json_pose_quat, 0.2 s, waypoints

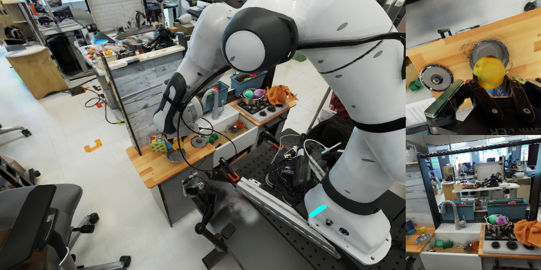R 595 218 99, 8 2 -100, 24 97 4, 46. Camera -15 472 781, 60 -40 -70, -56 -83 -1
{"arm": {"position": [0.595, 0.218, 0.099], "rotation": [0.040, 0.121, 0.992, 0.014], "gripper": 0.046}}

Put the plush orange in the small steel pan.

{"arm": {"position": [0.593, 0.223, 0.086], "rotation": [0.025, 0.124, 0.992, 0.006], "gripper": 0.006}}
